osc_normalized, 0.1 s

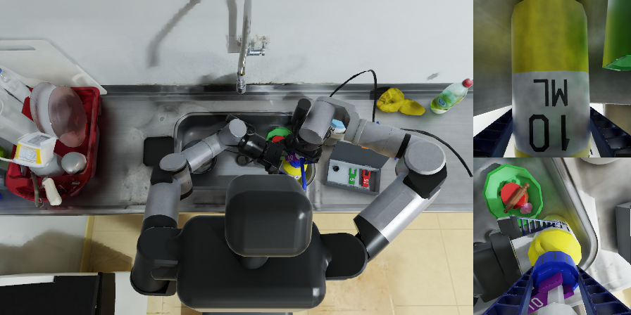R 337 -186 194, 1 1 -100, -47 -88 -1, 56. L 331 -189 113, -30 -84 -45, 94 -34 0, 88. Camera -18 29 1218, 33 0 -94, -1 -100 0

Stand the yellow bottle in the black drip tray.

[0.000, 0.000, 0.000, 0.000, 0.000, 0.000, 0.57, 0.000, 0.000, 0.000, 0.000, 0.000, 0.000, 0.08]
